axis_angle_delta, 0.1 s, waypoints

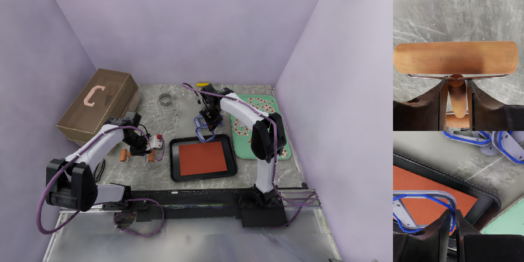R 337 -93 106, 14 15 -98, 50 -87 -6, 9. L 215 238 93, 0 -36 -93, -100 -3 1, 23. Camera -120 9 862, 50 -3 -86, -2 -100 2

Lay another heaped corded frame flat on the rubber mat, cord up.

right position: -2.7 2.0 -0.7; rotation: -0.13 0.10 0.99 24.3; gripper: 0.0
left position: 0.0 0.0 0.0; rotation: 0.89 0.03 0.46 0.3; gripper: 0.0
